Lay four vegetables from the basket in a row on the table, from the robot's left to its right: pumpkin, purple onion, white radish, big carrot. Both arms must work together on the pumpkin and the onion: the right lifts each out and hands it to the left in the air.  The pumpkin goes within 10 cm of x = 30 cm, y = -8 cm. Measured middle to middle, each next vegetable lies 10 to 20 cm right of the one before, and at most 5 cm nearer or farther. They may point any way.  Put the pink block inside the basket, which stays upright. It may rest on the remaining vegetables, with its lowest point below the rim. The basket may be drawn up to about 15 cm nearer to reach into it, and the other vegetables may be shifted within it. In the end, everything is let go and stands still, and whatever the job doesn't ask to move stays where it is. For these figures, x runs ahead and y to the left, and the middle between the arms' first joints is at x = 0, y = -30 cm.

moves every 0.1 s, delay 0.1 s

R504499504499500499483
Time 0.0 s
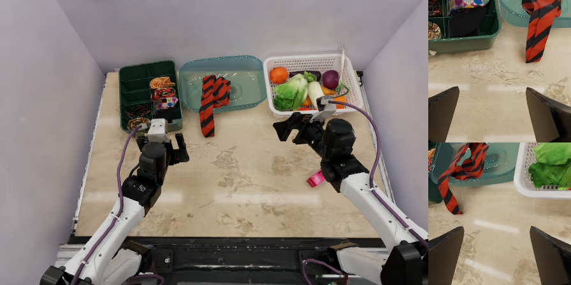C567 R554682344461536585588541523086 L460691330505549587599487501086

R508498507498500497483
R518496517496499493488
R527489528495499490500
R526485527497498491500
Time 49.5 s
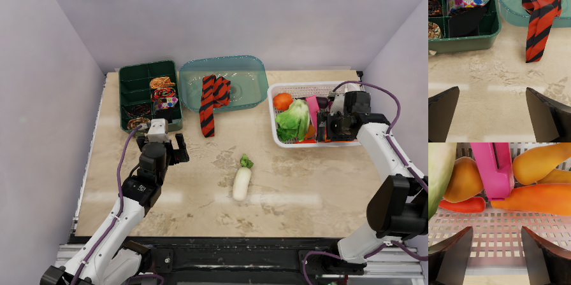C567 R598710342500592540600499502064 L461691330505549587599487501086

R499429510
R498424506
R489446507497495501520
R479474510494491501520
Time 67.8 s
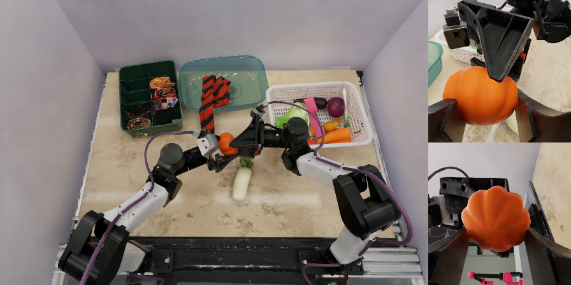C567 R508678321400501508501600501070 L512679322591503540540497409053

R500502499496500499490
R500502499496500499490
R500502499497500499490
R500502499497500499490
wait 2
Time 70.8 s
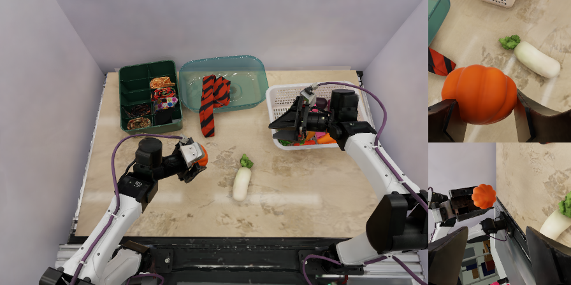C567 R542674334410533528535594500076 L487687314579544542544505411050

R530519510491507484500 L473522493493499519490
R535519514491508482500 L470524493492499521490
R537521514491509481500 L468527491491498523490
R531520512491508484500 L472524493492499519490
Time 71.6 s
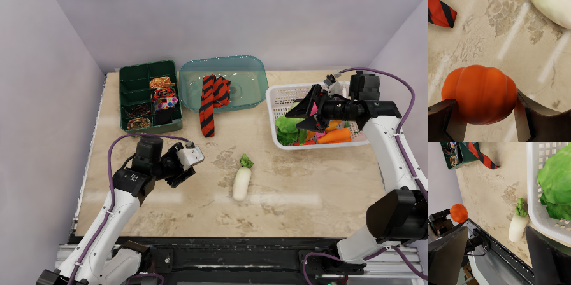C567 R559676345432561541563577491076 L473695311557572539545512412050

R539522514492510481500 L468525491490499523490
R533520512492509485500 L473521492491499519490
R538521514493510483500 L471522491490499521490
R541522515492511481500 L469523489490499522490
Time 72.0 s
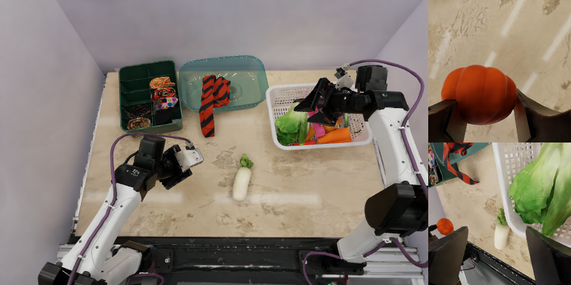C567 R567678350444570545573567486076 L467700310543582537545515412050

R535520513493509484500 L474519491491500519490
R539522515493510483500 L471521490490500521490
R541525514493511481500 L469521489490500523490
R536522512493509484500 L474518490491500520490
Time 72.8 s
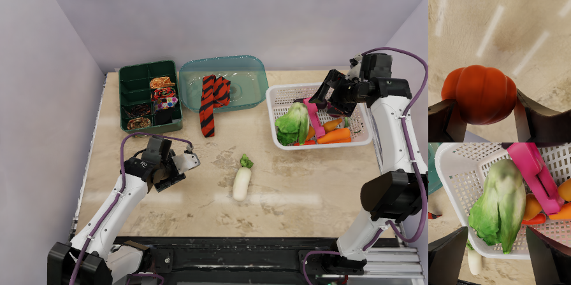C567 R586683361479584551587539471076 L452709308509595529544522413050

R543525515494512481500 L480542486491501514490
R538522513494510484500 L484540486491502511490
R541524513494511482500 L489537490493502508490
R542523513494511482500 L493530494496502505490
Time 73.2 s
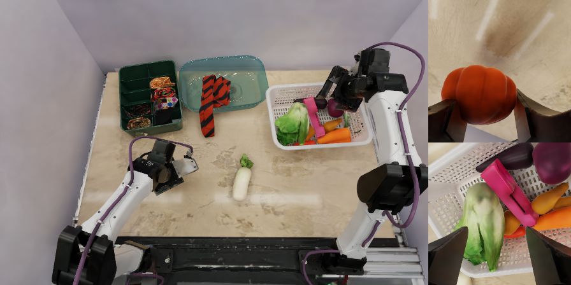C567 R595686367497586552590525464076 L447717306499597523543521412050

R540521511495510483500 L495526495497502504490
R538521510495510484500 L495524492496502504490
R534521506494509486500 L496519493496502503490
R532517508495509487500 L496517492496502503490
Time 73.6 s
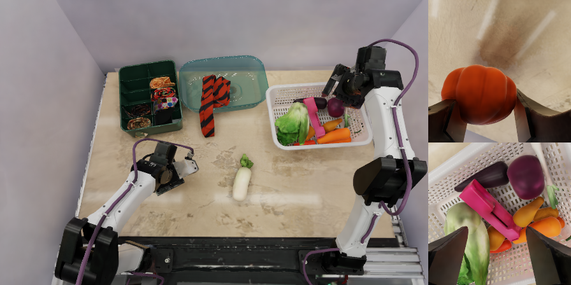C567 R603690371513585550589512457076 L447721307498597524543522413050

R529516506495508489500 L495516490495502503490
R526517502495507491500 L495517489494502504490
R522517499494506492500 L495516488494502504490
R521516499495505493500 L495516487493502504490
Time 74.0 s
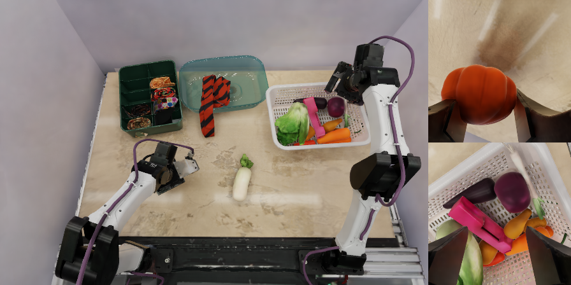C567 R608691375523584550588504453076 L447722308498597525543524413050

R521516500495505493500 L494514487494502503490
R520516500495505494500 L494514487494502503490
R520515501495505494500 L494514487494502503490
R518515500496505495500 L495513488494502503490
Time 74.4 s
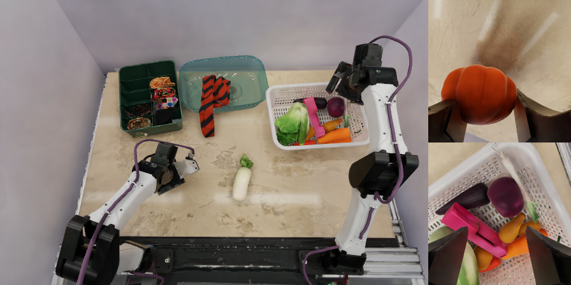C567 R610692376528583549587500451076 L447723307498597525543524413050

R515515497495504496500 L495511489494502503490
R513514495495504497500 L496507493496501502490
R512515495495504498500 L497503496498501502490
R512514495495503498500 L498501497
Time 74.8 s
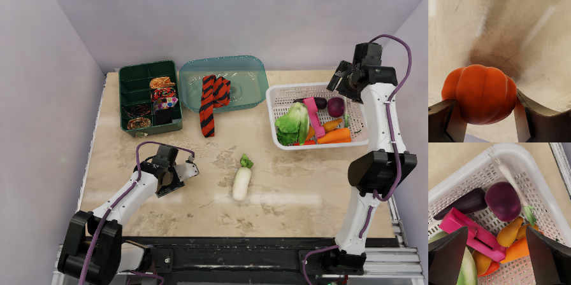C567 R612692377530582549587498450076 L446726305496598521541521411050

R511515495495503498500 L499500498
R510514495495503498500
R507510496496502499500
R503505497
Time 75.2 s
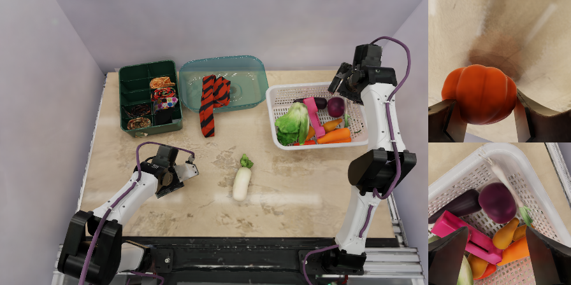C567 R614695376532583546585495448076 L446726305495598521540521411050

hold
R499495500
R499495501
R499496501
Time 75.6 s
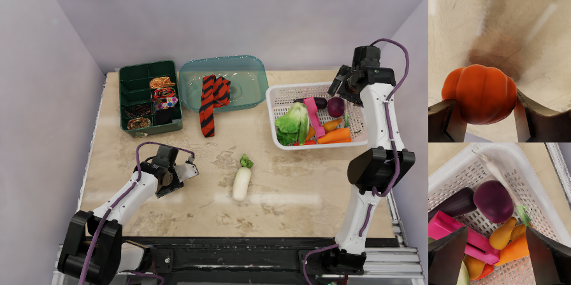C567 R615696375533584544585494448076 L446726305495598521540521411050

R499496501
R499496501
R499496501
R499496501
R499497500
R499497500
R499497500
R499498500
R500503501500500500500 L501500500500500499536
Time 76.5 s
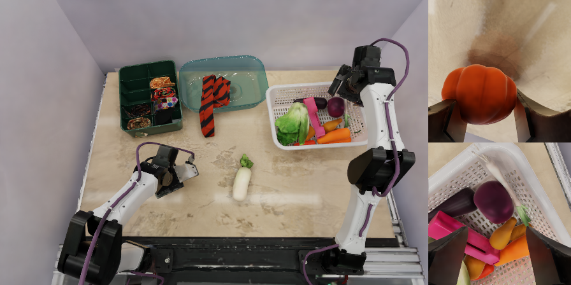C567 R615696375533584544585494448076 L446726304495598520540520411050

R501509503499500500500 L501500500500500499536
R502524506496500501500 L501500500500500500533
R504538509494500501500
R504540508494500501500
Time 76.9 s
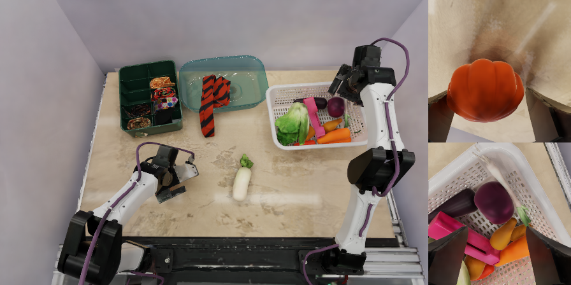C567 R615696376533583544585494448076 L446726304495598520540520411085

R504550503492500502500 L500495501
R505550501493500502500 L500490501
R505547502495500501500 L500475501
R504548503496500501500 L501460503501500499500
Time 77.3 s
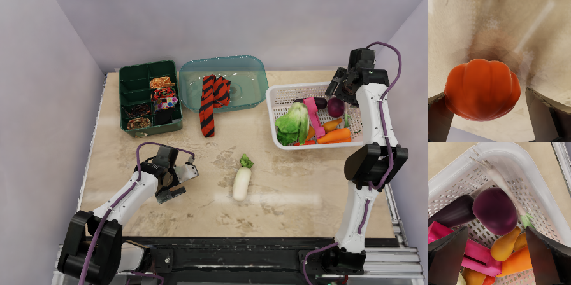C567 R616704378533585542585493447076 L446726303495598518540519410085

R502543503496499501500 L506446507504500494500
R501536503497499501500 L509442507505501489500
R501529503 L509452502503501488500
R501526501497499501500 L512460499501503485500
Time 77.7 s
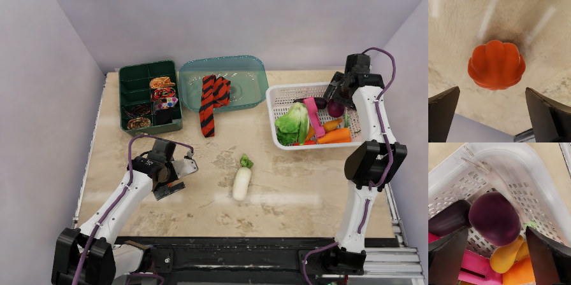C567 R616710379533585541585492447076 L447712305499597523541521411085

R501525500497499501500 L513466498501503484500
R501525498496499501500 L514470500501504484500
R501525497496499501500 L514471502503504484500
R501523497496499501500 L514474504504504485500
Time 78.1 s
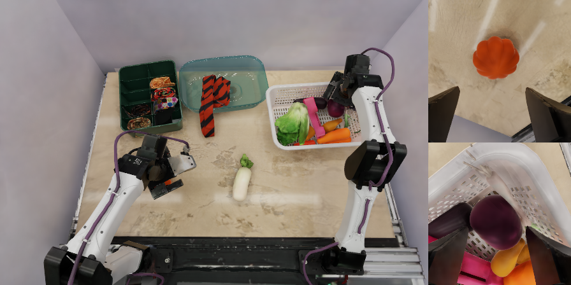C567 R617711379533585542585493447076 L449704305510597523542516411085

R501523497496499501500 L513476504504503486500
R500519498496499501500 L512478504504503488500
R499515499497500501500 L511478505504503489500
R499509499 L510481506504503490500
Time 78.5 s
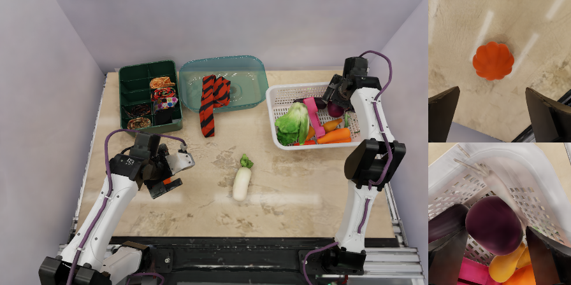C567 R617715379533586540585492448076 L452700304520595523542513410085

R497507500 L509481506504503490500
R496506500 L509481506505502490500
R496505500 L509480507505502491500
R496505500 L508481507505502492500
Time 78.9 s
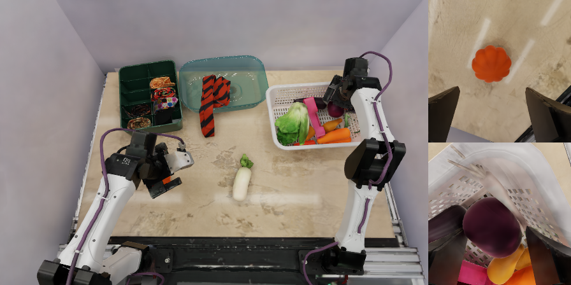C567 R618715379533586539585491448075 L453698304526594523542510410085

R496505500 L507483507505502494500
R497504499499499501460 L505486506504502495500
R497504499499499501460 L505488506504502495500
R498504499499500501460 L505488506504501496500
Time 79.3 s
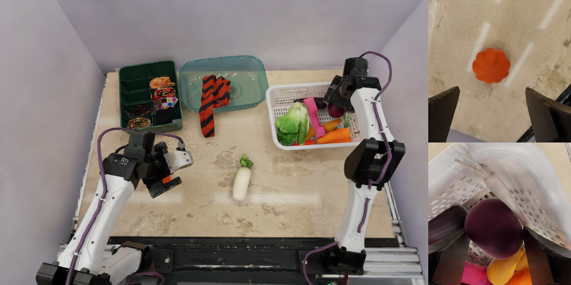C567 R618716379533586539585492448067 L454697304528593523542510410085

R498503499499500501460 L504487507505501496500
R499503498499500500460 L504489506504501496500
R499503498499500500460 L502492504503501497500
R499503498 L502497502
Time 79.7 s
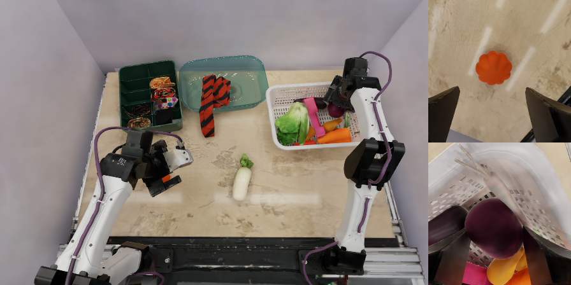C567 R618716379533586539585492448066 L454694306531592526541511410085

R500503498
R500503498
R500503498
R500503498
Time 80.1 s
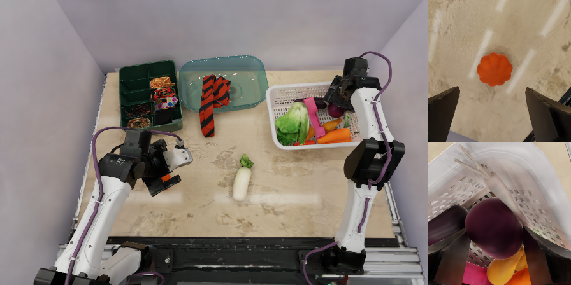C567 R618716379533586539585492448066 L455693306532591526541511410085

R500503498
R500503498
R499503498
R499503498
R500503498
R500503498
R500503498
R499503498
R500496498500500500490
R500490498501500500490
R500475499504500500490
R499460499506500499490
R499452499508500499490
R499438499510500498490
R500423499513500498490
R500424500513500498490
R502426502513500497490
R502417504516501497490
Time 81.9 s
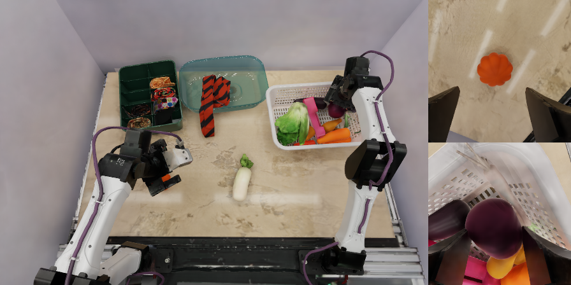C567 R617714378532587539585492448065 L455693306532591526541511410085

R503422505515501497490
R503424505515501497490
R503428505515501497490
R502431504514500497490
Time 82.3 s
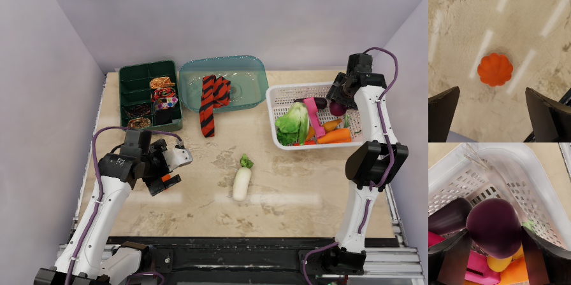C567 R617709378532586540585493448063 L455693306532591526541512410085

R494422500516499499490
R494422500516499499490
R495423500516499499490
R489419497516499501490
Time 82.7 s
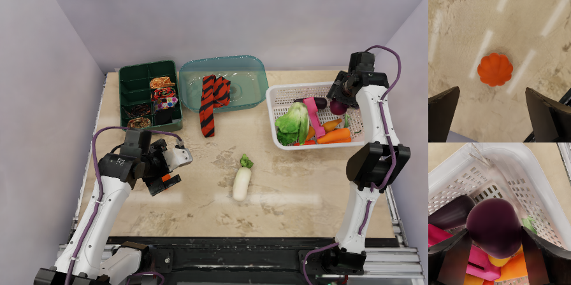C567 R616705378531585543586495449063 L455693306532591526541512410085

R484421493515498503490
R485429493513498502490
R476432487513496505490
R468436482512495508490
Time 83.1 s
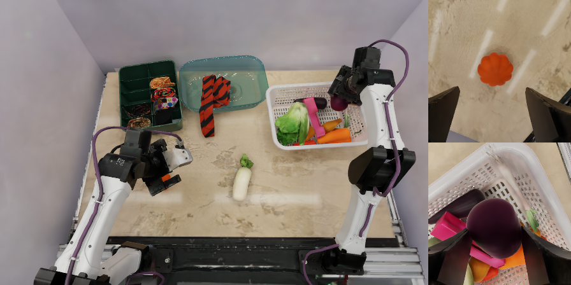C567 R613698377527584547587500450063 L455693306532591526541512410085

R460438477512493512490
R469438488514495509490
R479441495514497506490
R478442495515497507490
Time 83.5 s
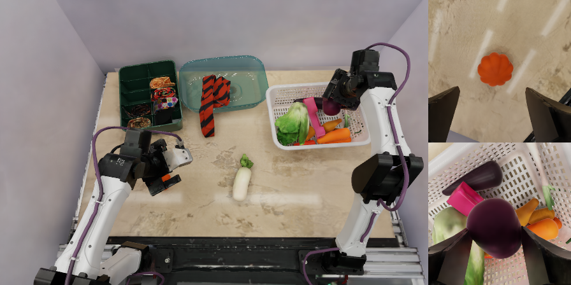C567 R603694371515587547589509455063 L455693306532591526541512410085

R470446489513495509490
R461443482513493512490
R466438489515494510490
R464437489516494511490
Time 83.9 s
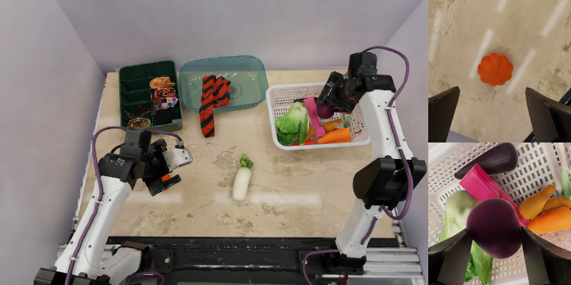C567 R595693366506588547589516458062 L455693306532591526541512410085

R464440488516494512490
R459445483514493514490
R467447488514495511490
R465445489515494512490 L503498501501500499500
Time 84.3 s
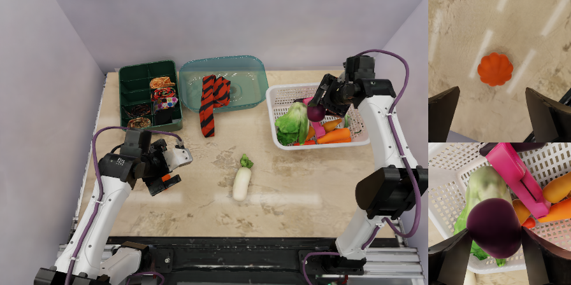C567 R585689361493587548589527464062 L455693306532591526541512410085

R463446488515494513490 L506496502502501497500
R458448483514493515490 L509494503503501496500
R466448488514494512490 L508494502502501496500
R464448488515493513490 L516489503504502492500
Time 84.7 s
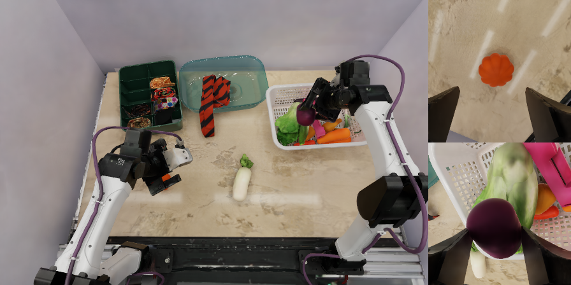C567 R574687356480585548587538468062 L455693307532591527541512410085

R463450487515493514490 L524484505506503488500
R457453482514492516490 L531478507508504485500
R465452487514494513490 L526479506507504487500
R463450489515494514490 L528477506508504486500
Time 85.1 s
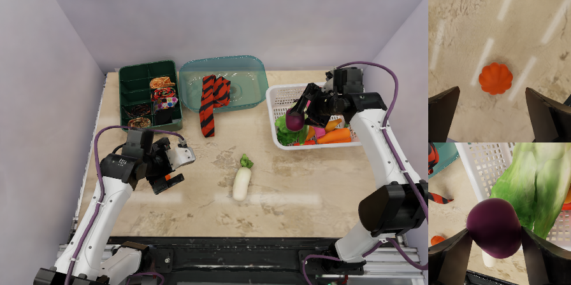C567 R564686351468582547584548474062 L459692308539588529539512409085

R463451488515494515490 L530474508509504484500
R457454483514492517490 L535470509511504482500
R466454488514494514490 L528473508509504485500
R464453488515493515490 L529473508509504485500
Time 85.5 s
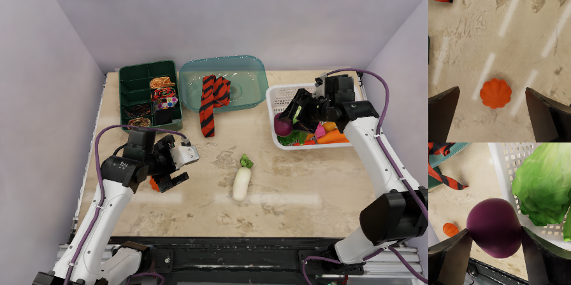C567 R554686346456578545579557478062 L466688309548581532538514408085

R463454488515493516490 L530474507509504484500
R457457483515492518490 L534470509510505482500
R465455488514493515490 L528474506509504485500
R463454488515493516490 L528473506509504485500
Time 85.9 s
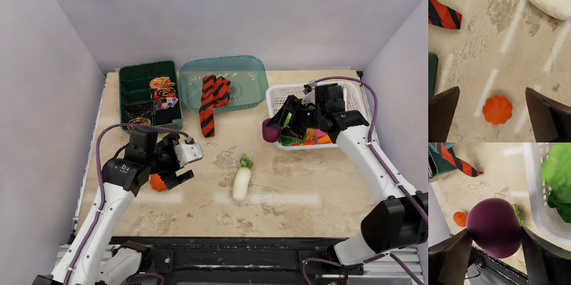C567 R544687340445572542573566483062 L473683311558573535536516408085

R463454489515493517490 L530473506509505484500
R458458483515492519490 L534471506510506482500
R466457487514494516490 L527474505508505485500
R463454488515493518490 L527473505509505485500
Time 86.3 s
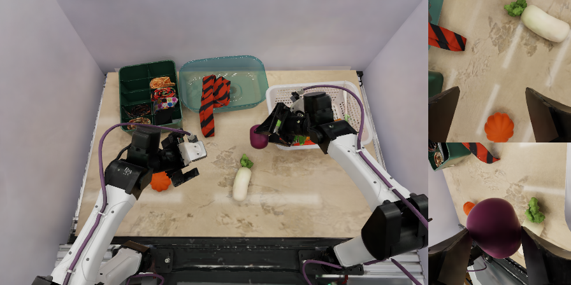C567 R533688335435565539566574487062 L480679313566565538535517408085

R463452489516493519490 L527471506509505485500
R461454487516493520490 L529471505510505484500
R466454488515493518490 L525473504508505486500
R469451491515494517490 L519475503507504488500
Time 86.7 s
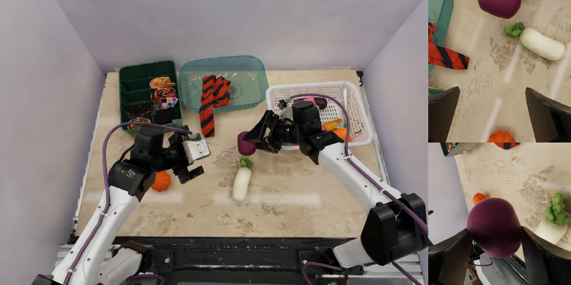C567 R523690330426557536558581490062 L486676315574556539534519408085

R474450495515495516490 L515477502506503490500
R476452495514496515490 L513480501506503491500
R479455494514496514490 L512483500505503493500
R481457494513496513490 L510484499504503493500
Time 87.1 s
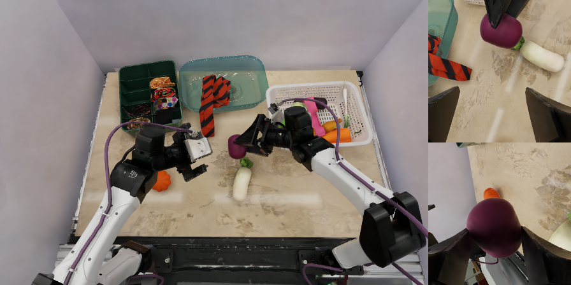C567 R516689327420549534551586494062 L489673316577550540534520408085

R485458496513496511490 L509483499504503494500
R489457499512497510490 L508485498504503494500
R490459498512497509490 L507486498503502495500
R490462497511497509490 L506487497503502496500
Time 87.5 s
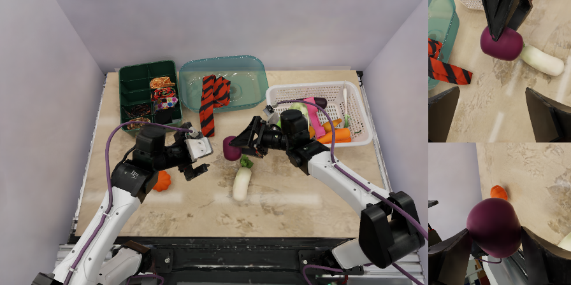C567 R512687326417544533546589497062 L490672317578548540534520408085

R488464496511497509490 L505487497503502496500
R488465495510497509490 L505487498503502496500
R491465497510498508490 L504487498503502496500
R494466499510498507490 L504488498503502497500
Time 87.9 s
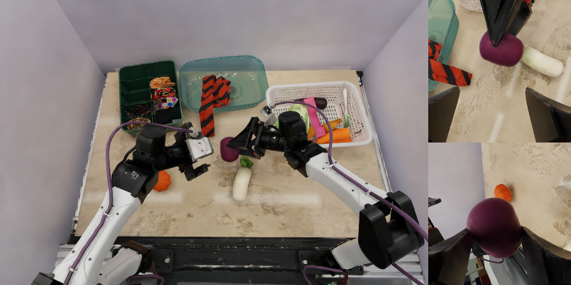C567 R510687325415542533543590498062 L491672316579547540534520408085

R496466501510499506490 L503491498502502497500
R496466501510498506490 L502494499
R497467501510498506490 L501497500
R497467501510498506490
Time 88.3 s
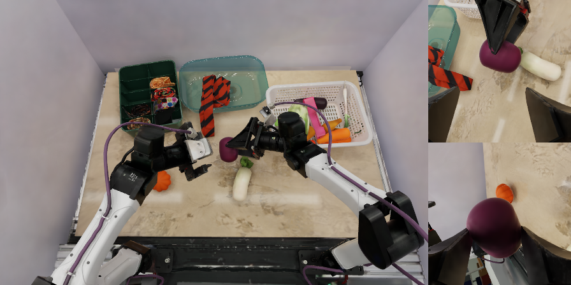C567 R509686324415541533542591498062 L492669316581543539533521408085

R497469501509499505490
R498471501508499504490
R499475500507500503490
R499482501505500502490
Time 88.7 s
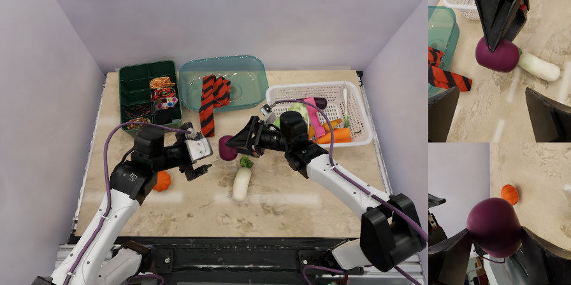C567 R509682324413536534540592503062 L492669315582543539533521408085

R498491502
R498498503
R499502502
R500504502
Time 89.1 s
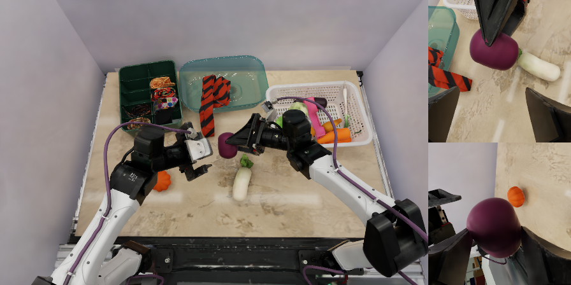C567 R509677324412533535538592507062 L492669315582543539533521408085

R501505501
R500505501
R501505501
R501505501
R500505501
R500505501
R501505501
R500505501 L505503503
R501505501 L510507505
R500504501 L521514510
R501502501 L527517514
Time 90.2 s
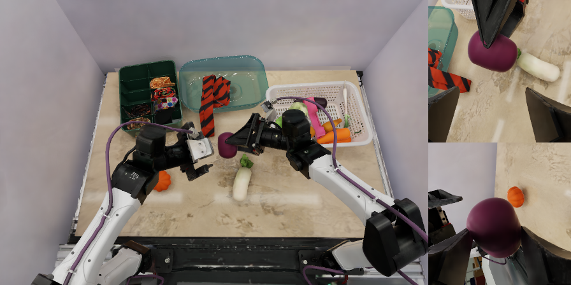C567 R508678325412533535538592507062 L494670316582544537532520407085

L523515514502497500500
L519513515502496500500
L515510515502495500500
L515512514501496500500
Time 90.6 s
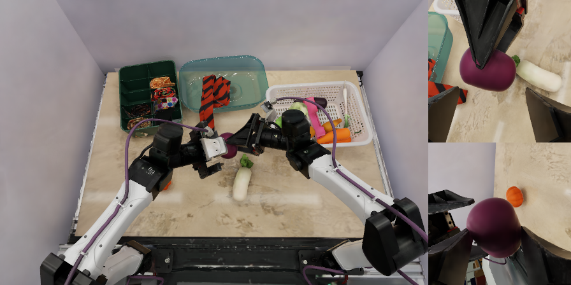C567 R509678325413534535538592506062 L502674318582544536530520407085

L512512512501496500500
L509507512502497500500
L508504510502497499500
L508504509502497500500
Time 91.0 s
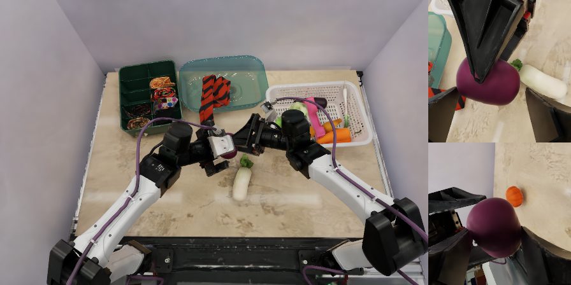C567 R509679325413534535539592506062 L506677321582545537531520407085

L508503508502497500500
L507502507
L507501507
L508501507
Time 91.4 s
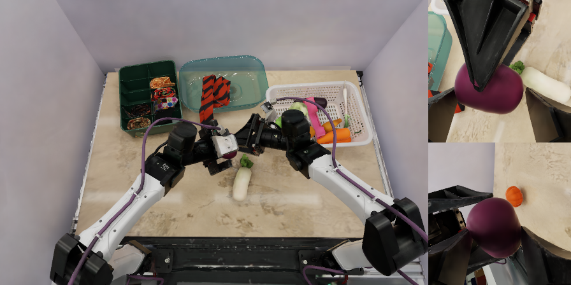C567 R509679324413535534539592506062 L508679322581545538532521408085

L506500506
L504499505
L502498504
L502497503
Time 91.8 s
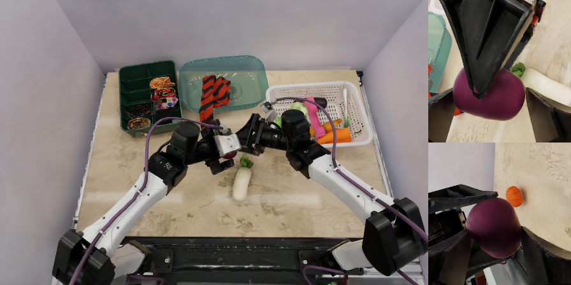C567 R509679325413535535539592506062 L509680323581545538532521408085

L502498503
L502498503
L501498503
L500499502
